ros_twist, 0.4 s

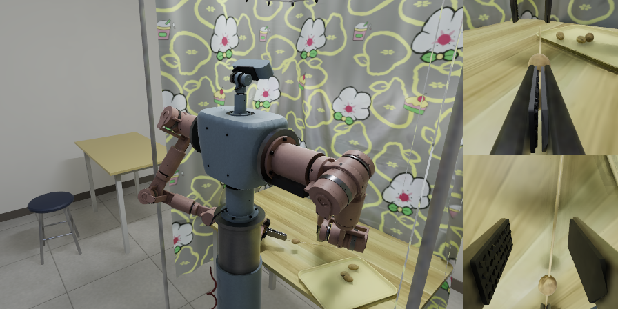R 360 -103 88, -1 6 -100, -78 -62 -3, 43. L 264 13 60, 56 -81 -19, -82 -57 0, 1. Camera -629 -745 834, 59 74 -33, 78 -62 0

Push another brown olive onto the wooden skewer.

right_twist: {linear: {x: 0.082, y: -0.228, z: -0.013}, angular: {x: -0.07, y: -0.01, z: 0.07}}
right_gripper: {position: 0.044}
left_twist: {linear: {x: 0.000, y: 0.000, z: 0.000}, angular: {x: 0.00, y: 0.00, z: 0.00}}
left_gripper: {position: 0.000}
